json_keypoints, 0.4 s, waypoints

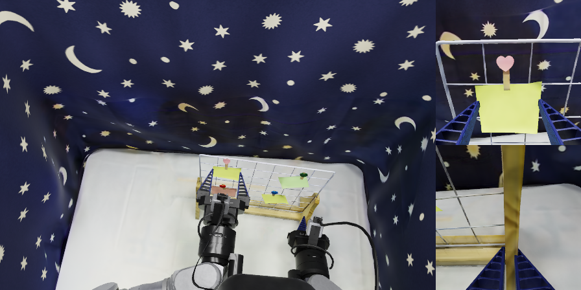R 419 -235 75, 90 -6 -43, -6 -100 1, 13. L 460 37 306, 100 -6 2, -6 -100 0, 74. Camera 75 54 1230, 45 1 -89, 7 -100 2
{"right": {"points": [310.7, -227.7, 125.6, 420.0, -218.2, 74.4, 418.1, -251.0, 74.6]}, "left": {"points": [340.5, 43.9, 303.9, 457.3, -10.4, 306.4, 463.1, 83.5, 306.3]}}

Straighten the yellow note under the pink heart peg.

{"right": {"points": [310.6, -227.9, 125.6, 419.9, -220.4, 74.6, 418.3, -248.6, 74.7]}, "left": {"points": [340.3, 43.7, 304.6, 456.9, -16.0, 307.1, 463.3, 88.5, 306.9]}}
